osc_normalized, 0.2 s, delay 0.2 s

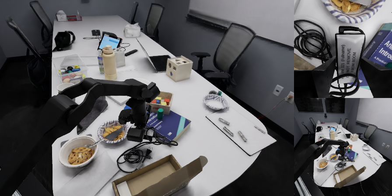R 517 -41 88, 12 -1 -99, 92 38 11, 43. Camera 106 -337 637, 68 45 -58, 57 -82 3

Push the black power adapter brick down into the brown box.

[-0.008, -0.003, 0.054, 0.000, 0.000, 0.000, 1.00]
